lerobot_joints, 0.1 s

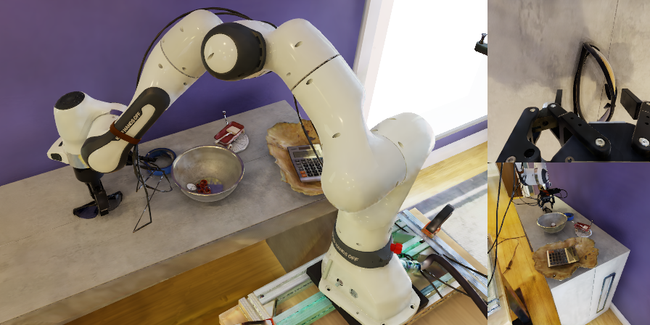R joints 11 56 28 -90 -36 137 -32, 553 396 16, 0 0 -100, -100 3 0, 79. Camera -431 562 1032, 62 -39 -68, -53 -85 0
{"j1.pos": 11.3, "j2.pos": 56.3, "j3.pos": 27.9, "j4.pos": -90.1, "j5.pos": -36.0, "j6.pos": 137.5, "j7.pos": -32.0, "grip.pos": 90}

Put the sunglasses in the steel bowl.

{"j1.pos": 11.3, "j2.pos": 56.3, "j3.pos": 27.9, "j4.pos": -90.1, "j5.pos": -36.0, "j6.pos": 137.5, "j7.pos": -32.0, "grip.pos": 85}
